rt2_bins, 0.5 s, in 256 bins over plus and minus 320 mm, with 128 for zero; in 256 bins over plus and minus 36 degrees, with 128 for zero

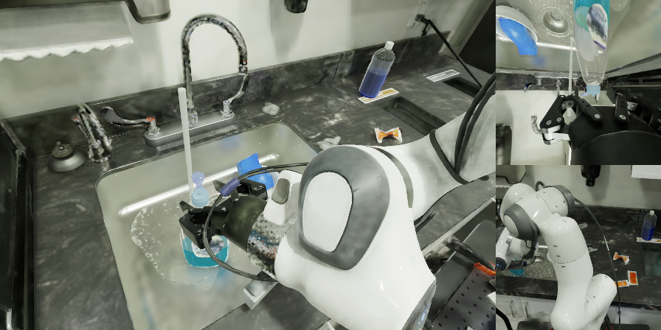R 529 397 82, 90 14 -41, -15 99 0, 70. Camera 257 530 467, 54 -46 -71, -58 -81 8

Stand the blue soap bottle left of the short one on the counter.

0 128 128 128 128 128 128 179
